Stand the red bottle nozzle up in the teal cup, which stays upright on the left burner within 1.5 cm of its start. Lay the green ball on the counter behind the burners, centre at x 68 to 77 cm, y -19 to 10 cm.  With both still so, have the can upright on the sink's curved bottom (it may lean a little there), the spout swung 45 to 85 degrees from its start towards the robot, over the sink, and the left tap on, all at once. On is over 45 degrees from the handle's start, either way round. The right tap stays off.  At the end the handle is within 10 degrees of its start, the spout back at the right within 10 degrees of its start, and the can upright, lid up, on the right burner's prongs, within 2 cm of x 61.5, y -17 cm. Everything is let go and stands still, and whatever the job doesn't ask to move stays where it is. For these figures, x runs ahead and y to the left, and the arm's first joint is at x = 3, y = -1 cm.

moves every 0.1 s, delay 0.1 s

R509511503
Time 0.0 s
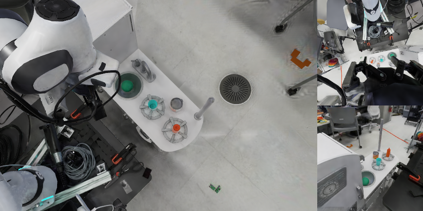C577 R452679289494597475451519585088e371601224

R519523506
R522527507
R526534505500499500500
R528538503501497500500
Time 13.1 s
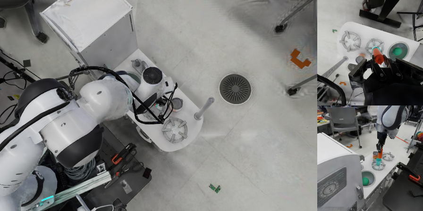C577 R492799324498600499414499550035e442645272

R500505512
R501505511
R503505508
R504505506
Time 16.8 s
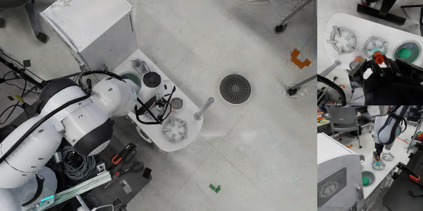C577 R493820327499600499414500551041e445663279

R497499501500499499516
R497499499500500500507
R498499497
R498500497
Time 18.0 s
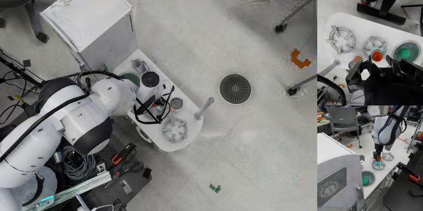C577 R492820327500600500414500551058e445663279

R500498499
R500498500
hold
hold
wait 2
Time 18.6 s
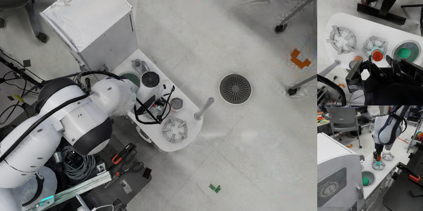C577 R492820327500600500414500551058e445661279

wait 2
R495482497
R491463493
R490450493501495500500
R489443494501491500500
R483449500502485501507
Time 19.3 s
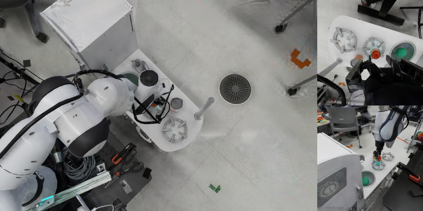C577 R491809327501600501413500549058e444654277

R476457505502479502507
R471479514502476503509
R468497522501474503500
R476506519501480502500
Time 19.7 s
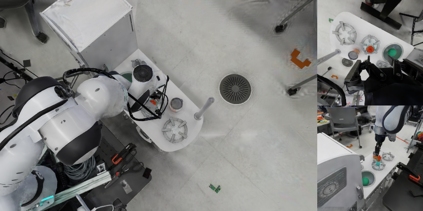C577 R484799332499600504405498530069e442645273

R479517521501480502505
R482526524501479502505
R487528523501481501500
R487534527502480501504
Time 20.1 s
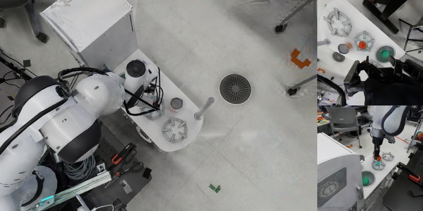C577 R475802337496600505401496511074e442647274

R486538530503478501500
R490534527503481500500
R490538529503480500500
R489541530503478500500
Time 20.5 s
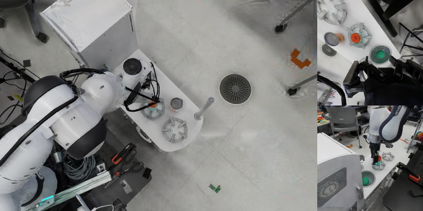C577 R470809342494600506400494493078e444654277

R493535526503482500500
R491540527503481500500
R491543528504479500500
R494538524503482500500
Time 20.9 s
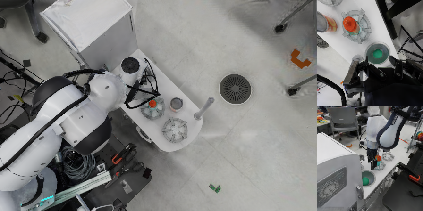C577 R465817348492599507404494474078e445662279

R493542524503481500500
R493542523503481500500
R494540522503481500500
R495539519502483500500
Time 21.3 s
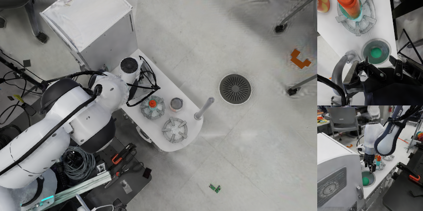C577 R461825353489599509410494457078e446671281

R497536515501485500500
R498532513501487500500
R499528511501489500500
R500525509500490500500
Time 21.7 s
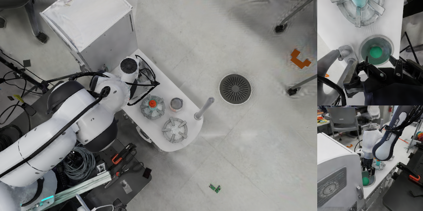C577 R459832356488599510416495447078e446678281

R501523508500491500500
R502519507500493500500
R500518504500493500500
R498517501500492500500
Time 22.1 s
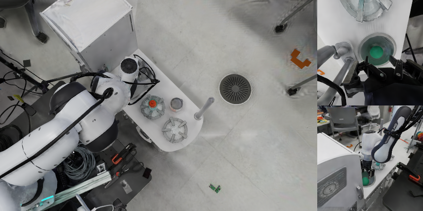C577 R458835357487599510419496442078e446682282

R497517499500492500500
R498515500500494500500
R500513501500496500500
R501511502500497500500
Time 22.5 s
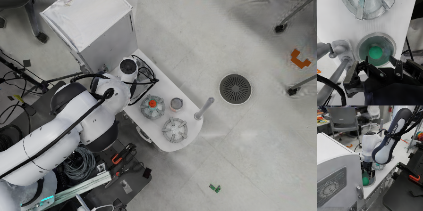C577 R457836356487599509422496438078e446683282

R502511502
R502511502
R502511502
R502510502
R501508502
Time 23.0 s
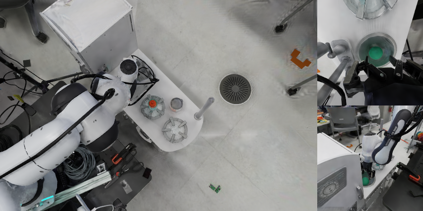C577 R457838356487599510423496436078e446684282

R501505502
R500501502
R500499501
R500498500
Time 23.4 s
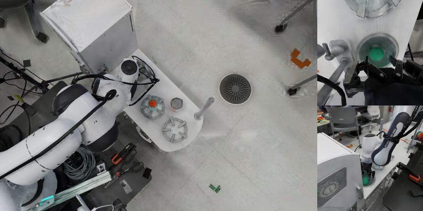C577 R457839357487599510423496436078e446686282

R499498499
R499498499
R499498499
R499499499
R499499499
R499498499
R499498499
R501513503
R503527507
R504529508
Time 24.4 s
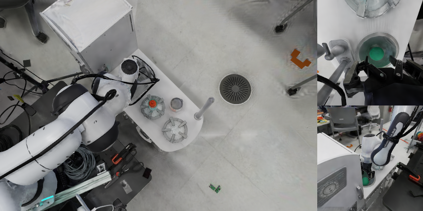C577 R457841357486599508423495436078e445689282

R504535508
R503536507
R502533506
R502530505
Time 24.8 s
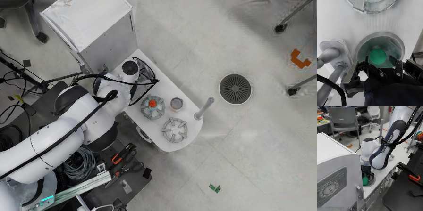C577 R457848358486599508423495436078e444695283

R501519503
R501509501
R503504501
R504502502
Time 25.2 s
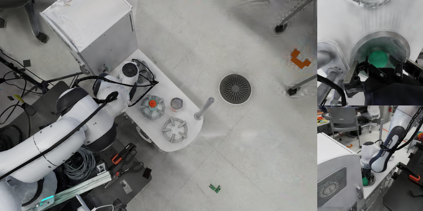C577 R456852358486599508423494436078e443699283

R504501501501500499460e496499505
R503500501501500499460e496498506
R504500501501500499460
R504500502501500498460
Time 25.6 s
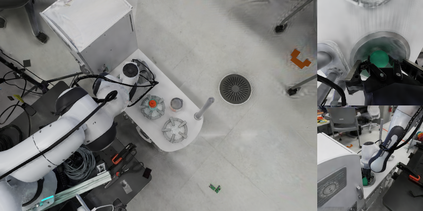C577 R456852358485598508423494436056e442699283

R504499500501500498460
R503498499501500498460
R502487497501500498460
R501476495
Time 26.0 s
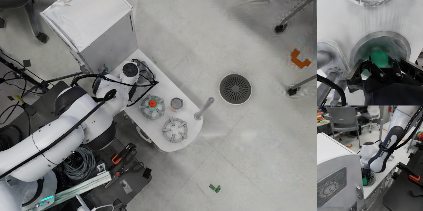C577 R456852358485599509423494436057e442698284

R500471495
R500469494
R501476496
R502484497
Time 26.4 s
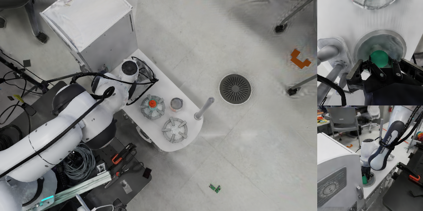C577 R456845359486599509425496434057e443693284

R501491496
R500496494
R499497494
R500497494
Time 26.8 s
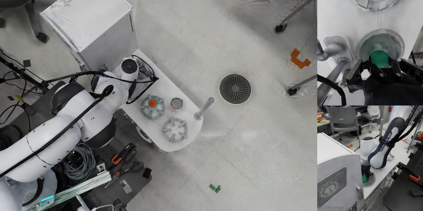C577 R457844359486599509425496434057e443691285

R500497495
R501497495
R500497495
R501497497
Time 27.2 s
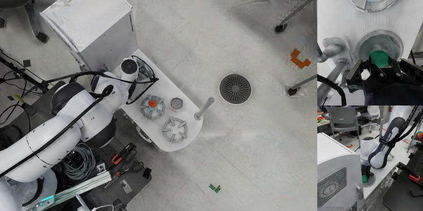C577 R457843358486599509424495436057e443690285

R500497498
hold
hold
hold
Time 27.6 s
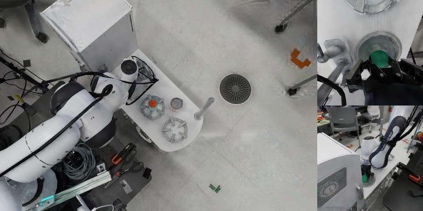C577 R457843358487599509423495436056e443689284

hold
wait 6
R500482494
R499464487500502500490
R505454477500503500490
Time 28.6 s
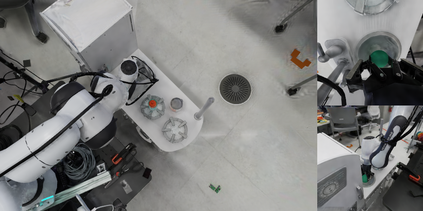C577 R457841357487599510423496436056e444686283

R512449469499504501490
R522456464498504501490
R528465464498504501490
R523476471499503501490
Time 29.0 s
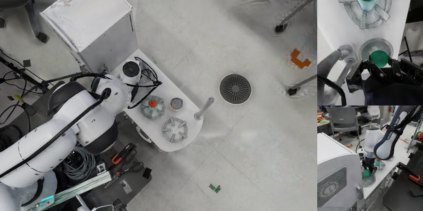C577 R464828350488599511420497440056e448675279

R526488481499502501490
R530497490499501501490
R530502497499501502490
R536505502
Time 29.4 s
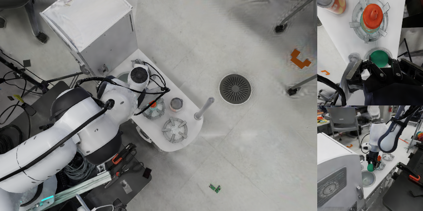C577 R473825344489599511417497444056e451672273

R541507507500501502490
R542511512500502502490
R540514515501502503490
R537516519501502503490
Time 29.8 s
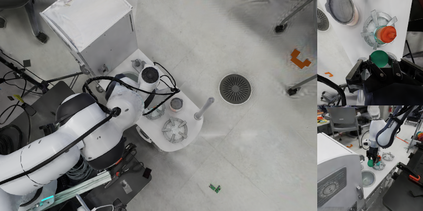C577 R486825344490599510416497446056e453675270

R536517523501502503490
R535518525501503503490
R535519527501503503490
R532520528501502503490
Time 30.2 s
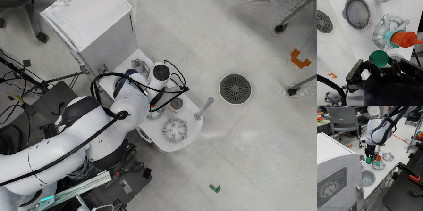C577 R496827348490599511414497448056e453683271

R528520527501502502490
R519518523
R511520518
R506522514
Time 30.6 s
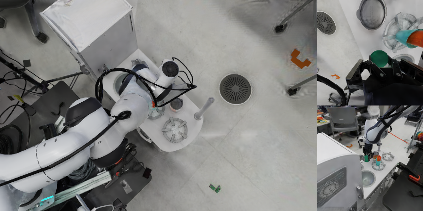C577 R503830353490599511413497451056e452693272

R503523511
R501523508
R500521507
R499519506
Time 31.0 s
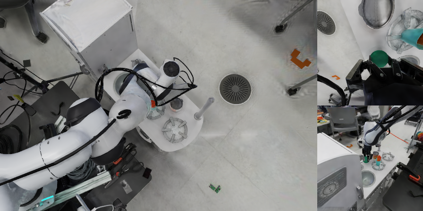C577 R504834354490599511413497451056e449699274

R498514506e486523510
R496508504e490511509
R495502502
R496501502499499501525
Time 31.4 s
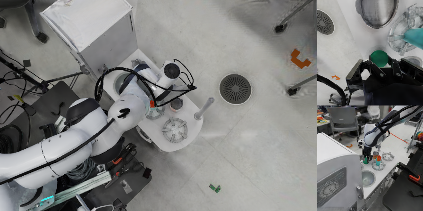C577 R504837354489599512413496451056e448702275

R497501502500498501525
R497501501500498501525
R497501501500498501519
R497501501500499501510
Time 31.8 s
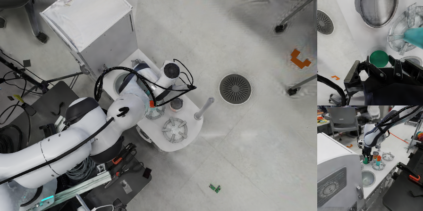C577 R503837354489599512413496451080e448702275

R497500501
R498500502
hold
hold
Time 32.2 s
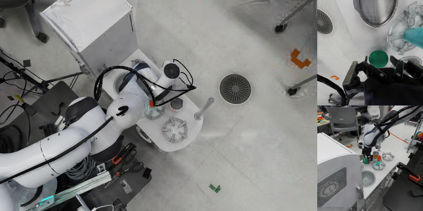C577 R503837354488599512413496451082e448702276

hold
hold
hold
hold
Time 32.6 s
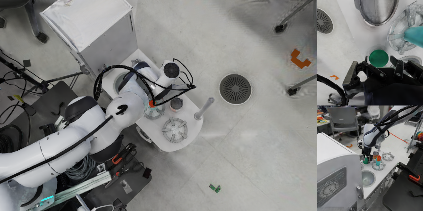C577 R503837354489599512413496450082e447701276

hold
hold
hold
R498483495
R497466490
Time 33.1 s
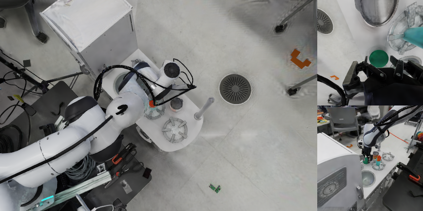C577 R503836354488599512413496450082e448699276

R498460490
R498459489
R497470486499502500500
R495481485499504500500
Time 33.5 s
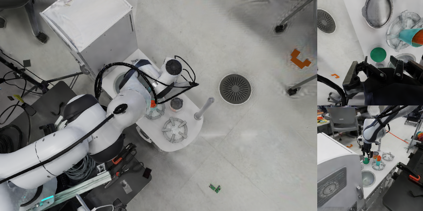C577 R505826354489599511414496449082e450692275

R497488479498511500500
R501490476498517499500
R508488472497522498500
R512486470497526498500
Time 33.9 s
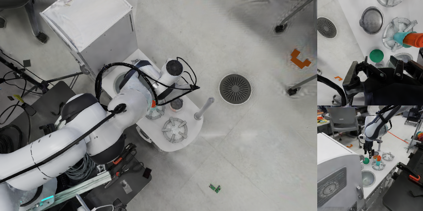C577 R507824348490599509409495460082e451686274

R515485469497528498505
R516485469496528498505
R516488470496528498500
R516490471496528498500
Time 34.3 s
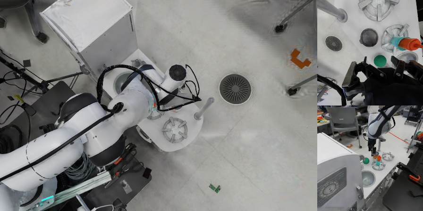C577 R514821340494600507401495486087e452681273

R516493473496528497500
R514495476496526497500
R510497481497521497500
R507501485498518498500
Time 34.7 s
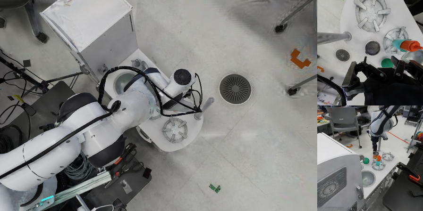C577 R520819332497600503401497510087e452679272

R505504488498515498500
R505506490498513498500
R505507492499511498500
R505508494499510498500
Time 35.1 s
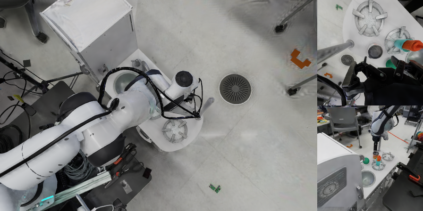C577 R522820329498600501403498522087e452679273

R505508496499509498500
R503510496499510498500
R500512496499511498500
R498513496499509499500
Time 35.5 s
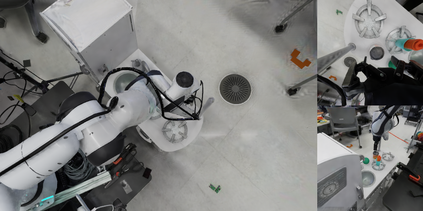C577 R523820327499600500405499530087e452679273

R499511498500506499500
R500510499500504499500
R501508499501504499500
R501508499501503499500
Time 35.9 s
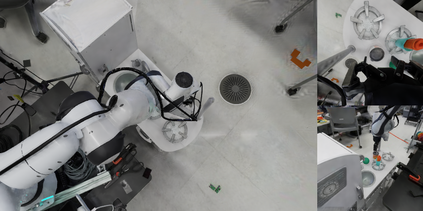C577 R523821327499600499405499532087e451679274

R500508499501503499500
R500507500
R501505500
R502503500
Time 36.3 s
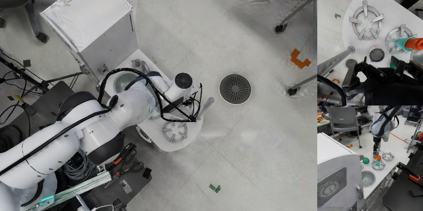C577 R522823327499600500406499535087e451680274

hold
hold
hold
hold
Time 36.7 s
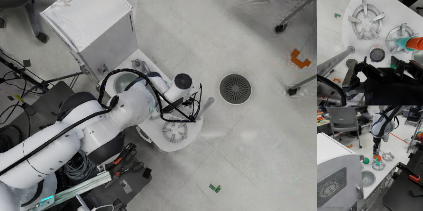C577 R523823327500600500406500535087e452681274

hold
hold
hold
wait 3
R501514503
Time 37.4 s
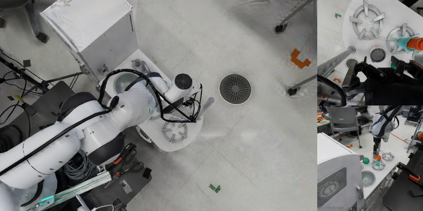C577 R523823327500600500406500535087e452682274

R505528506
R505528505
R504530504
R502529503
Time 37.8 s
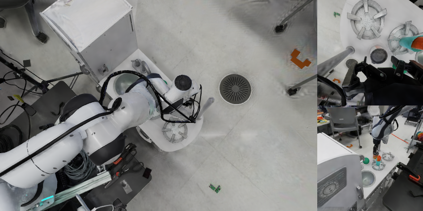C577 R523829327500600501406500535087e451688274

R502525503
R501522502
R499512501
R497503499
